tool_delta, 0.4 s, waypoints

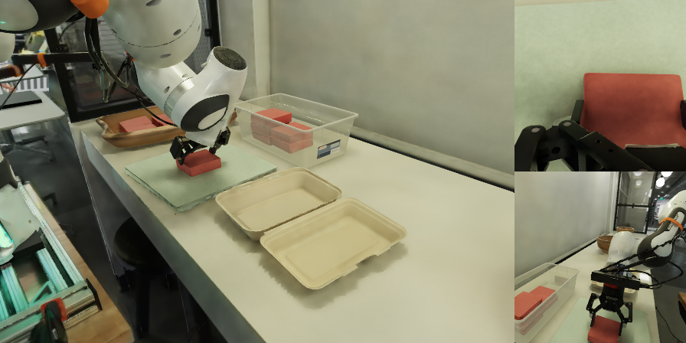R -180 376 844, -37 80 47, 81 3 59, 88. Camera 409, -2 45 89, 100 5 0

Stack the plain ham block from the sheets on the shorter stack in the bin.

R490502501498454499500
